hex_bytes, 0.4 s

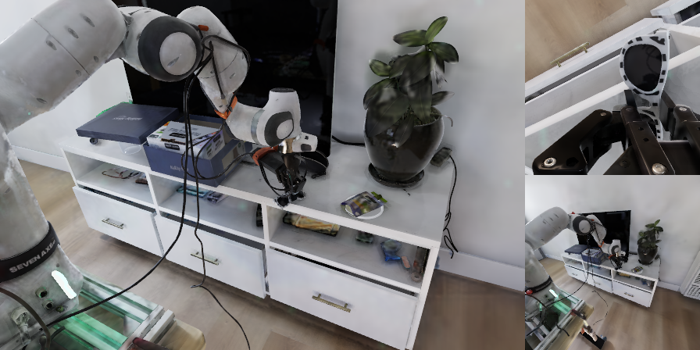R 43 674 933, 2 100 -3, -56 4 83, 25. Camera 700, -4 54 84, 100 7 0

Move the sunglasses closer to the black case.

7A283759D7C97F794BFF7
